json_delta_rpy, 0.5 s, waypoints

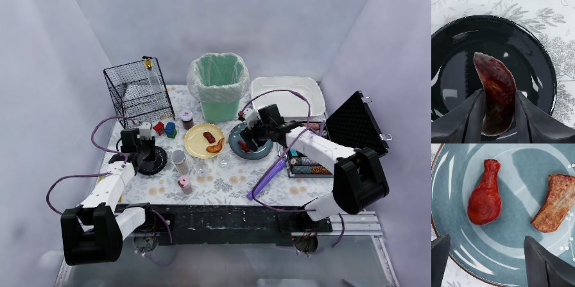R 324 -119 104, 44 44 -78, 76 -65 6, 58. L 282 321 84, 68 1 -73, -2 -100 -2, 22. Camera -119 25 848, 50 1 -87, 0 -100 -2

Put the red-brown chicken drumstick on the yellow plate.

{"right": {"position": {"x": 10.1, "y": 13.6, "z": -65.4}, "rotation": {"roll": -4.3, "pitch": 8.4, "yaw": -6.3}, "grip": 0.65}, "left": {"rotation": {"roll": 0.0, "pitch": 0.1, "yaw": 0.0}, "grip": 0.19}}
